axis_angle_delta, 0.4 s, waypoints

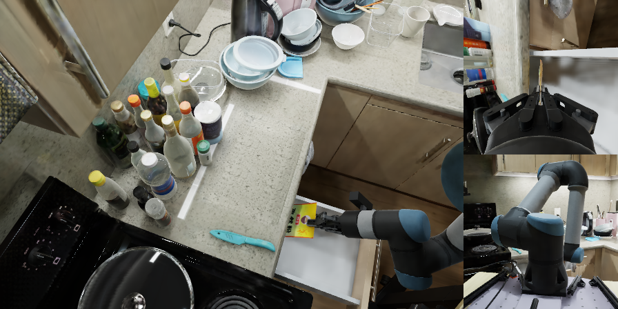R 520 89 -9, 59 39 -71, -58 -40 -71, 4. Camera 495 427 901, 36 -29 -88, -64 -76 -1

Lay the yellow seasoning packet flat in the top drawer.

position: -1.1 -0.7 -5.8; rotation: -0.41 0.91 -0.03 2.8; gripper: 0.0
